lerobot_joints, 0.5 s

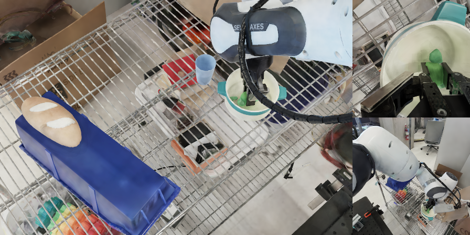R joints 3 53 -17 -88 22 126 -86, 631 -105 35, -19 12 -97, -86 46 22, 24. Camera 337 332 855, 38 -28 -88, -60 -80 0
{"j1.pos": 3.0, "j2.pos": 53.3, "j3.pos": -16.8, "j4.pos": -88.0, "j5.pos": 22.0, "j6.pos": 125.6, "j7.pos": -85.8, "grip.pos": 27}

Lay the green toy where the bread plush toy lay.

{"j1.pos": 3.7, "j2.pos": 51.5, "j3.pos": -17.7, "j4.pos": -89.3, "j5.pos": 21.3, "j6.pos": 123.7, "j7.pos": -85.3, "grip.pos": 0}
